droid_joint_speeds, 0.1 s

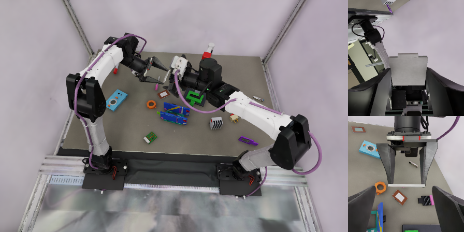R joints 42 79 63 6 -22 -29, 309 29 297, 43 89 -17, 86 -34 39, 87. L joints -14 111 104 -70 56 -76, 342 60 262, -8 -84 -54, 84 -35 41, 56. Camera -192 -1 869, 49 1 -87, 4 -100 2

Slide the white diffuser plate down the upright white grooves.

[0.01, 0.11, 0.03, 0.08, 0.01, 0.01, 0.00, 0.00, 0.00, 0.00, 0.00, -0.01, 0.00, 0.52]
